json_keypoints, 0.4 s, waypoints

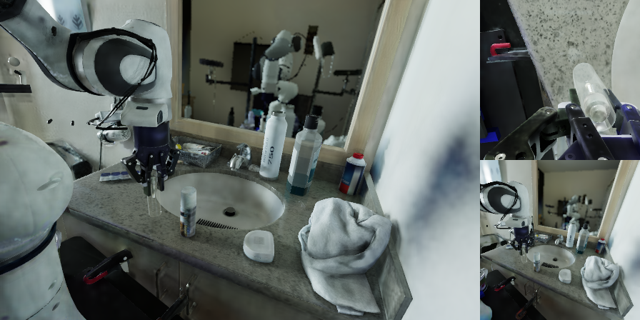R 285 60 96, -1 0 -100, 99 -16 -1, 30. Camera -43 -355 389, 81 46 -38, 53 -85 10
{"arm": {"points": [285.9, 59.7, 215.9, 260.1, 63.6, 96.1, 309.7, 55.7, 95.7]}}

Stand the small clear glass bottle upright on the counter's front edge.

{"arm": {"points": [283.5, 53.0, 201.5, 273.1, 53.8, 81.5, 293.3, 50.9, 81.5]}}
